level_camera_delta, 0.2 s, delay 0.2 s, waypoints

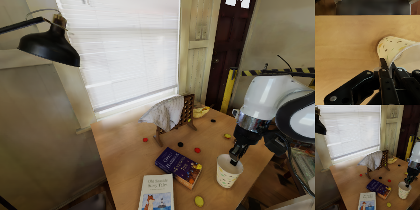R 284 440 316, -12 99 -8, -81 -14 -57, 7. Camera 532, -3 47 88, 100 5 0

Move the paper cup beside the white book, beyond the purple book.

R489496491491500512501
